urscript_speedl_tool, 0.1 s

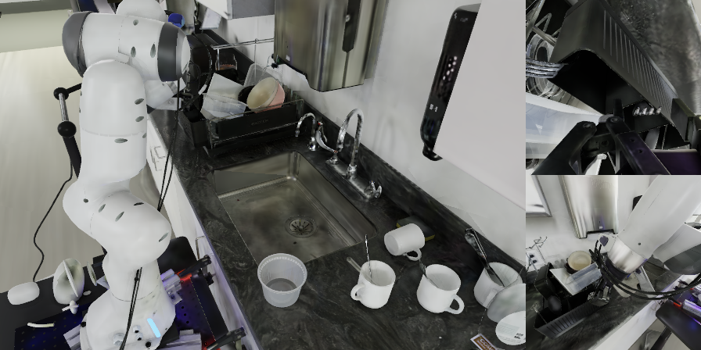R -297 593 1234, 12 83 54, -98 3 17, 46. Camera 780, 0 59 81, 100 0 0

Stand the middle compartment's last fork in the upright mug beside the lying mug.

speedl(in_tool([0.000, 0.000, 0.000, 0.00, 0.00, 0.00]), a=5)
rq_move(129)
